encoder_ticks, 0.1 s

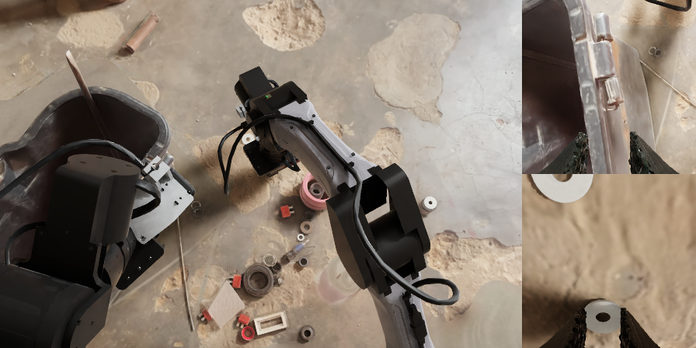R joints 17 134 105 -61 0 -1, 423 -97 14, -1 0 -100, 30 -95 0, 24. L joints -27 82 103 -82 -12 34, 293 123 328, 52 -3 -85, -73 -54 -43, 28. Camera 130 -11 877, 31 -6 -95, -20 -98 0
2246,3571,3243,1349,2048,2042,24,1739,2986,3222,1119,1909,2430,28

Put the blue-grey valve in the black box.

2246,3554,3267,1316,2049,2042,13,1739,2986,3222,1119,1909,2430,28
